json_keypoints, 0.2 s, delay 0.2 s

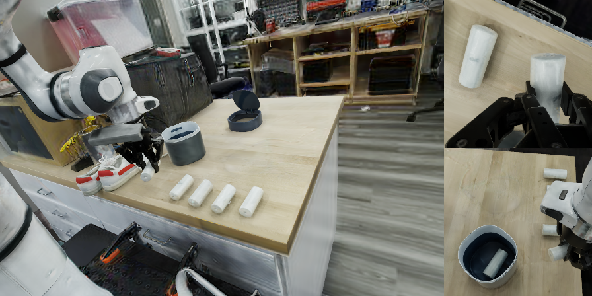R 367 137 79, 2 1 -100, -37 93 0, 30. Camera -21 -418 433, 71 52 -48, 48 -85 -22
{"arm": {"points": [364.6, 135.5, 198.7, 376.2, 113.7, 78.7, 357.7, 159.8, 78.8]}}

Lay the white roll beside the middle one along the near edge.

{"arm": {"points": [375.6, 122.8, 152.8, 375.7, 112.6, 32.8, 375.7, 132.6, 32.8]}}
